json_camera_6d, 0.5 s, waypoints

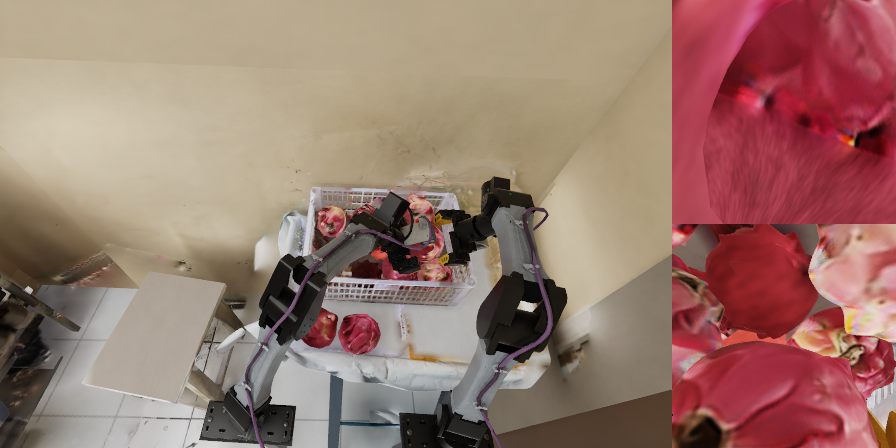R 281 47 861, -46 32 83, 6 94 -32, 88. L 210 70 894, 64 30 71, 14 86 -49, 90. Camera 885, 2 -62 -78
{"right": {"position": [0.281, 0.047, 0.861], "rotation": [0.887, 0.094, 0.451, 0.065, 0.944, -0.324], "gripper": 0.088}, "left": {"position": [0.210, 0.070, 0.894], "rotation": [0.751, -0.418, -0.511, 0.144, 0.859, -0.491], "gripper": 0.090}}

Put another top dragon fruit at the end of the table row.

{"right": {"position": [0.256, 0.057, 0.800], "rotation": [0.747, 0.256, 0.613, -0.002, 0.924, -0.383], "gripper": 0.083}, "left": {"position": [0.208, 0.067, 0.826], "rotation": [0.706, -0.408, -0.578, 0.105, 0.869, -0.484], "gripper": 0.085}}
